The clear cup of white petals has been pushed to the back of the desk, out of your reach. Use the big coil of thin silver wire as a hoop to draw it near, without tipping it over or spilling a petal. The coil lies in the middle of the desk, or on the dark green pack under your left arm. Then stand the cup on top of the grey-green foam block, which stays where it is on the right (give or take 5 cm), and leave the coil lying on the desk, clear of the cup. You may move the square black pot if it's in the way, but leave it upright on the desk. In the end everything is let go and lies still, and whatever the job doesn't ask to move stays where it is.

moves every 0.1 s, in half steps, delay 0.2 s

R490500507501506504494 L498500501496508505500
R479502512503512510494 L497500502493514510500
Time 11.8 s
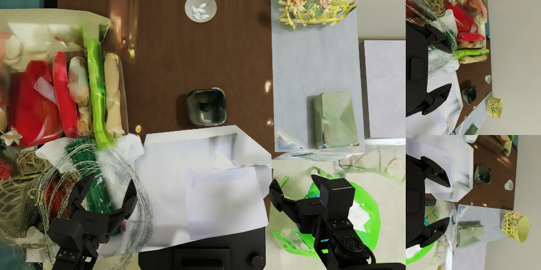C584 R560674243494584555599499512093e568620134 L445671245513556582599499485092e424599114

R474502516504512512494 L496492508495514511500
R475504513502512513489 L497492510494516509494e443502526
R473504514502514513490 L496496508493518510494e437502533
R474502516504516512493e501502502 L493492510495520513495
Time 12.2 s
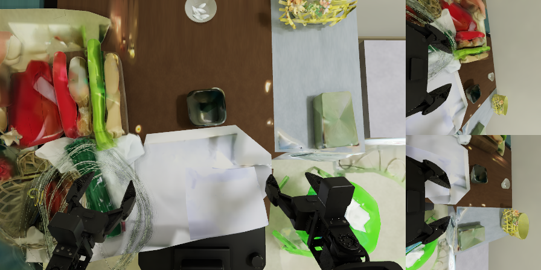C584 R556674245493582556600505505086e563621134 L445671245517561577597503477092e419600117

R488504511501512509500 L497492507494514509500
R489508508501510509490 L497494507494514509500
R481504514503512510491 L497494510495516511500
R477506512501514512493 L495494511494518512500
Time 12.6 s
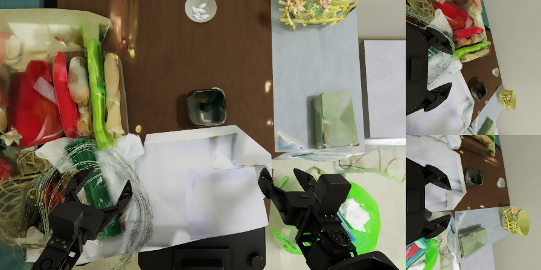C584 R551674248491580559599514496077e560621134 L444671245521567571594508466087e410600122

R483506510500512510500 L499494508494514509500
R480506510501512512490 L497492510494514509493
R476504515502514513490 L497494507493516510493
R471508511501514512492 L495492511494518512494
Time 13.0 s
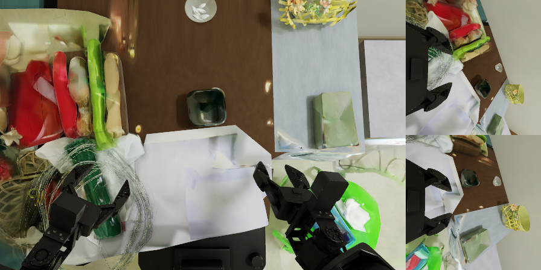C584 R547675251491579561597521487069e560621134 L443671246523572565589512455087e403602129

R476508507500510510500 L499492508497516510500
R473506507498510511490e508500501 L499494508497516510500
R477506512499514513491e507502503 L496498505493516510500
R471504514501514512493 L499496508491518511500
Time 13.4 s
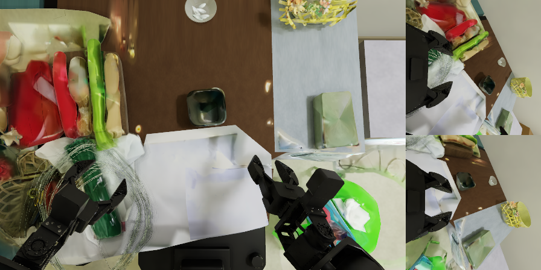C584 R543675254491577563593529478060e560621134 L443671247525577559582516445081e396603137

R477506509500510510500 L500494507494516509500
R473504510498510511492e503504505 L500494507494516509493
R476504515498514511492e509506509 L500498503493518510493
R469504515499514513494 L500494507494520512494
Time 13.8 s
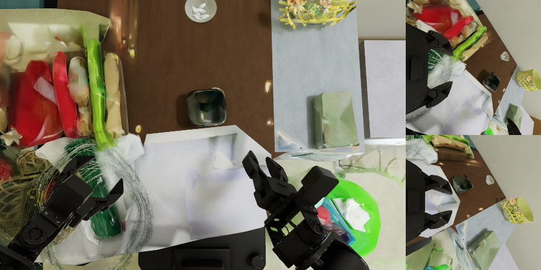C584 R538676256491576564588536469051e559621134 L442670248525582552574518436080e390602147

R477504509500510510500 L500498503494514509500
R477502509497512510500e505506511 L499498506494514509500e469480557
R475502513495514511500e509510516 L500500503491518511500e466474569
R467504516497514512500 L491496509492520516500
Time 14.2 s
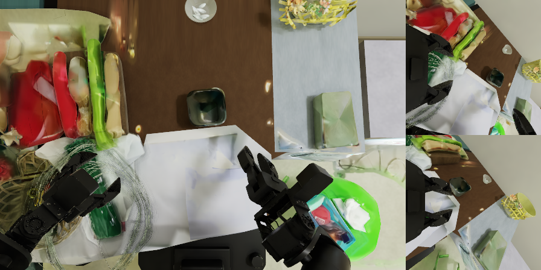C584 R534676259491576564581543460045e558622136 L442670248525586544565519427075e384600157

R478502511499510508500 L496498505494514509500
R477502509497510510500e508508514 L498500504493514507500
R477504512494514512500e508512521 L496502501491518511500
R469504515495514513500 L495498506490520514500
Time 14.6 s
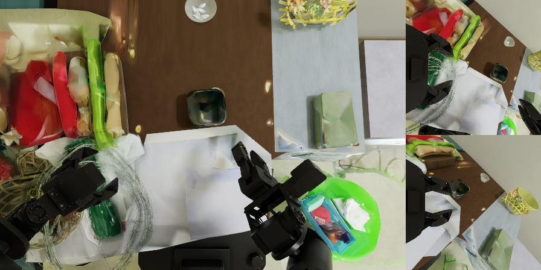C584 R530677261492577563574547452045e557624138 L441670249523590537555519419075e379596169

R470502517493516515500 L496498505490522514500
R471502514490518514500e502516533 L495498506490522514500e488460575
R472500515491516511500e507516534 L492500503490520514500e492464565
R469502515491512511500 L490498507492520516500
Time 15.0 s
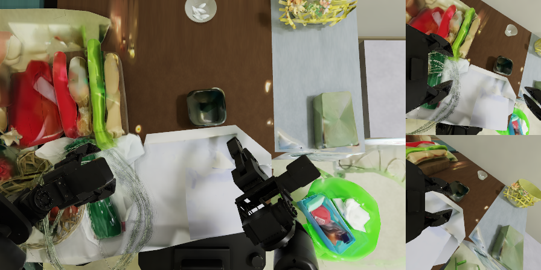C584 R526677264492580560562551441045e557626143 L441669249520594527542517411075e377592182

R470502517492516513500 L495500503489522515500
R476502515492516513500e501512532 L497500502489520513500
R471502514492514513500e507512537 L494502502490520514500
R472502515491516511500 L492502503489522515500
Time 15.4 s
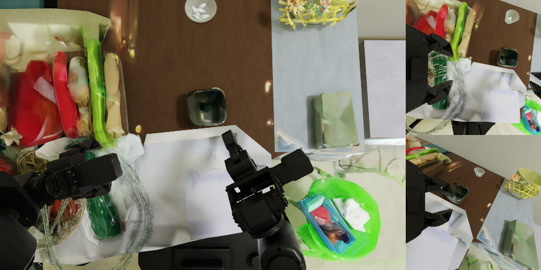C584 R522678267493582556551551431045e556628148 L440669250514597519528514405075e376587193

R472500513491512511500 L496502501489520513500
R472500515492514513500e501510539 L497500502492520513500
R474502516492518513500e505512545 L496500501489522515500
R471502514493512510500 L498502501489520513500
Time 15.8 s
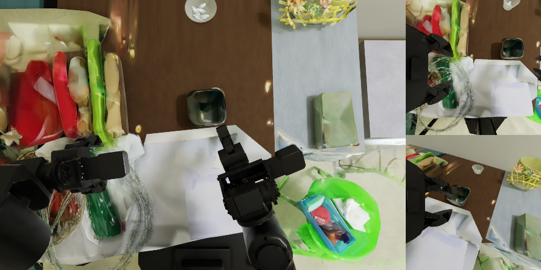C584 R516678269491586551536550422045e555631156 L439669251506599509512509401075e378583203

R473502514490512510500 L495502503490520514500
R474504516488516511500e501508553 L494500502489522515500
R474504516491514509500e506508553 L497500502489520513500
R476510515489510505500 L495502503491520511500
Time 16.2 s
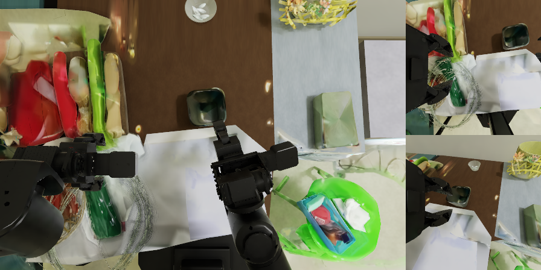C584 R512679272490588546522547414045e554632164 L438669251497600501497501400075e381579211

R479516512486510505500 L495502503490520514500
R482514516485512503500e501502563 L495502503490520514500
R488506511491506501500e515500551 L498502504496512508500
R494504512496500498500 L496510501498506504500
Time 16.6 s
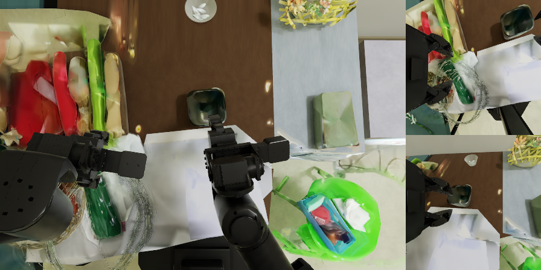C584 R508682274489592538511539409045e553633173 L437669252488599495483493402075e384576218

R498512504494500495500 L494518499
R498516504492500496500e512498541 L494520499497504502500
R496512505493500497500e520496545 L495518496
R500510507494500495500 L498516497498504504500
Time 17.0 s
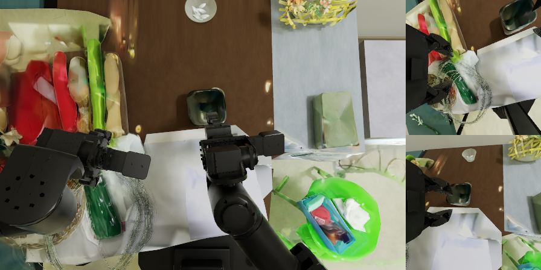C584 R507684275491594533510534406045e554633181 L436671252485599494478491403075e386575220

R496508505493500497500 L498516497
R498508504494500499500e514494534 L498514497498504501500
R500508503496500498500e522494541 L496514498
R502504506 L496510498498502501500
